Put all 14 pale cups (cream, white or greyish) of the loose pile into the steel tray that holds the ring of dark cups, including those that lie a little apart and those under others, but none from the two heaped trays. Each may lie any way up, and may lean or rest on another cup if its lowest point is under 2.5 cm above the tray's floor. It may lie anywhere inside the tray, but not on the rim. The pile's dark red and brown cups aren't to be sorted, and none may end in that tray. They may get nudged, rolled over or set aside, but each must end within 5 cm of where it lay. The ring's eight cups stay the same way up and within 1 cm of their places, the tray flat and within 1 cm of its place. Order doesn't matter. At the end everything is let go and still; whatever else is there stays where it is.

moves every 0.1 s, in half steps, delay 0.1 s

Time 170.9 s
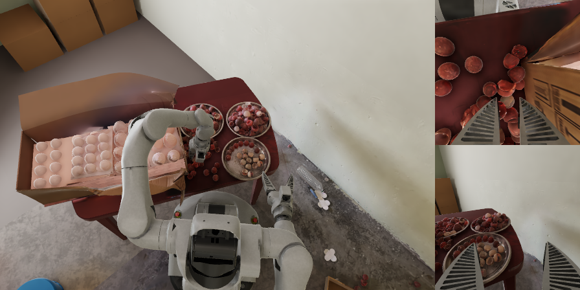C560 R574786375509535593600500490119e538746215 L476826414481598504402481498035e453681369

L498504500
L498504498
L498502496
L498502496
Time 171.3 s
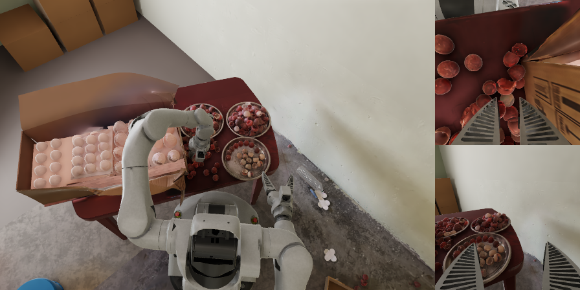C560 R574786375509535593600500490119e538746215 L475826415481598504402482498035e453682369

L498502496
L498502496
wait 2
L498506496
L498510494
L498510496
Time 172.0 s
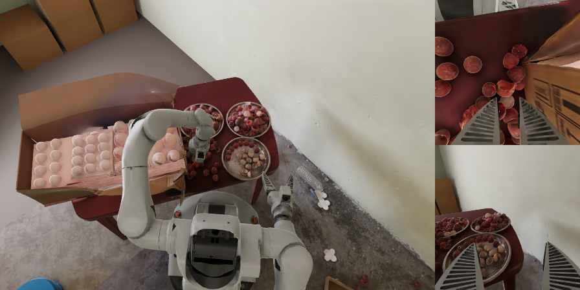C560 R574786375509535593600500490119e538746215 L475827414481598503402481498035e453682369

L498510500
L500510502
L500512504
L501512508
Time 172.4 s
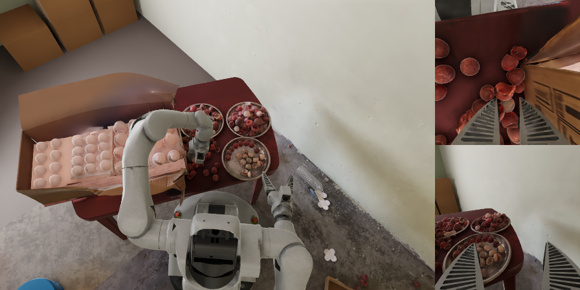C560 R574786375509535593600500490119e538746215 L474829413481598503402481498035e453683369

L501510508
L500508504
L500508502
L502506502
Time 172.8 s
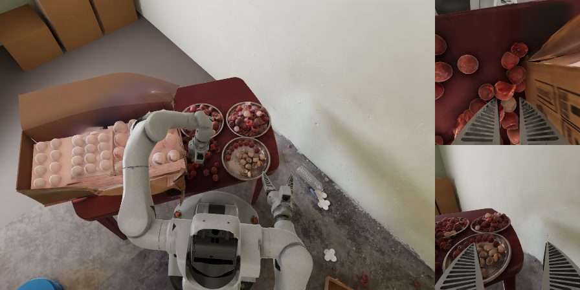C560 R574786375509535593600500490119e538746215 L474831414481598503402481498035e454685370

L502506502
L502502502500500498495
L502500500500500498495
L502500502500500498494
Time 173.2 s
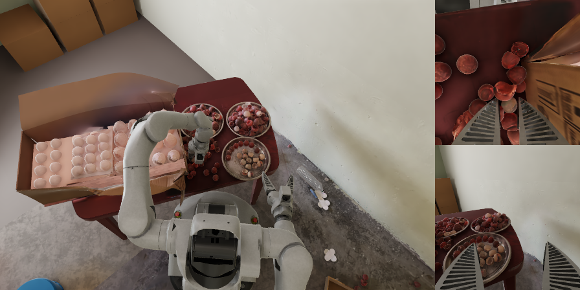C560 R574786375509535593600500490119e538746215 L474832414481598503402481498030e454685370

L502498502500500500494
L500496502500500500494
L500494500500500500494
L498492500500500500495
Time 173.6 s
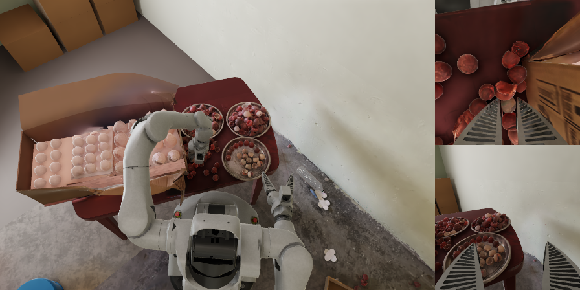C560 R574786375509535593600500490119e538746215 L474831414481598503402481498026e454685370

L498492500500500500495
L498488500500500500507
L498484498
L496454498
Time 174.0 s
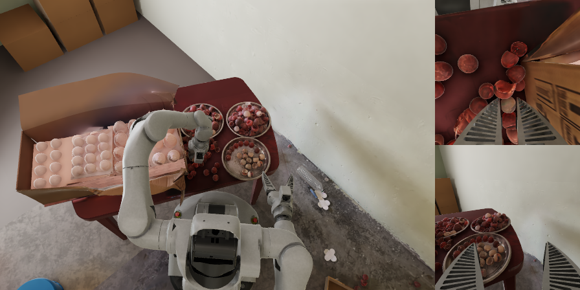C560 R574786375509535593600500490119e538746215 L474830415481598504402481499026e453683369

L494426496500498498500
L508424497501490488500
L524436496500484476500
L542450497500482470500
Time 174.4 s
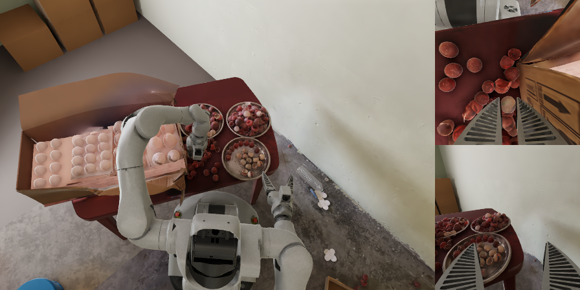C560 R574786375509535593600500490119e538746215 L475819413487599503401487495026e447675367

L552456496502480470500
L556460496502480470500
L556458496502482468500
L554458496500482468500
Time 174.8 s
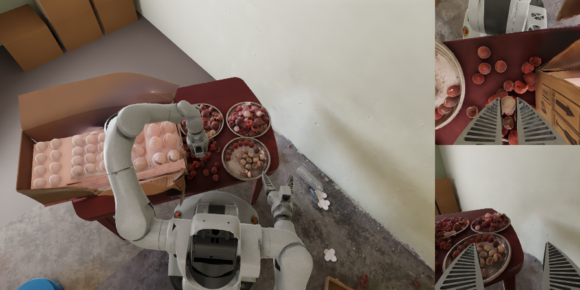C560 R574786375509535593600500490119e538746215 L486810411511599503402511481026e435669364

L554458496500480468500
L534474499501488482500
L512488501502496494500
L508494501
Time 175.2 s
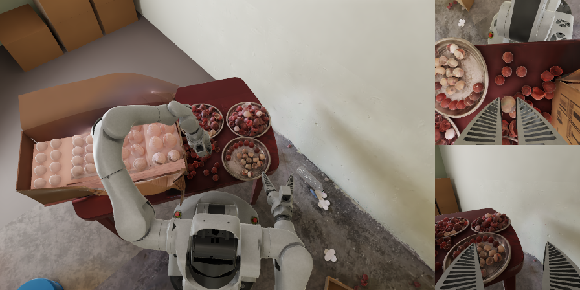C560 R574786375509535593600500490119e538746215 L492806410523597504406523474026e428667362

L506494502
L504494504
L504496504
L504496502
L504496502
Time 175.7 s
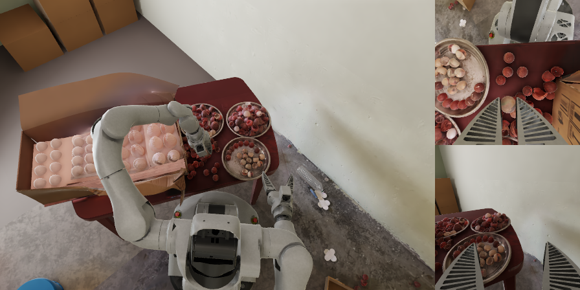C560 R574786375509535593600500490119e538746215 L492805410523597504406524474026e428667361

hold
hold
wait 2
L514510505e515506507
L555534510502498504500e552524524
